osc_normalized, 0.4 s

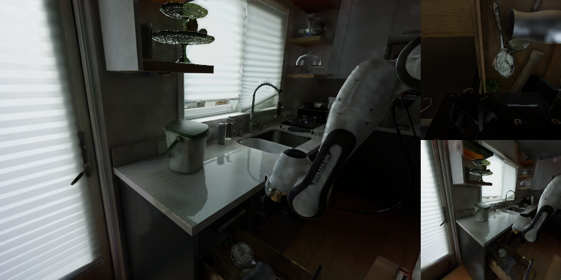R 450 41 -81, 25 0 -97, -9 100 -3, 89. Camera 55 616 471, 76 -59 -29, -61 -79 2

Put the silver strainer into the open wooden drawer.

done
